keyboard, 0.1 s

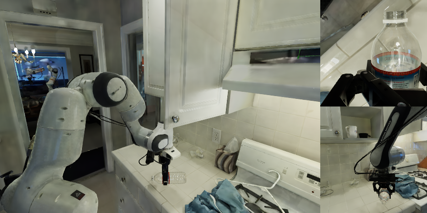R 28 634 772, 1 100 -4, 3 4 100, 61. Camera 698, 0 26 97, 100 0 0

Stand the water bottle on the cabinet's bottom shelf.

> x40
